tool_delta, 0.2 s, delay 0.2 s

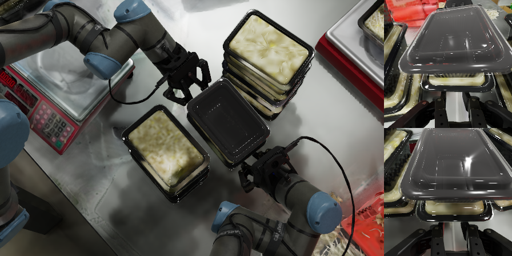R 139 1411 289, -43 71 55, 79 1 61, 33. L 28 1408 436, 55 66 -51, -72 8 -69, 33. Camera 1519, 0 97 25, 100 0 0

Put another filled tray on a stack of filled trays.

R588497400501500497499 L603498420501500499500
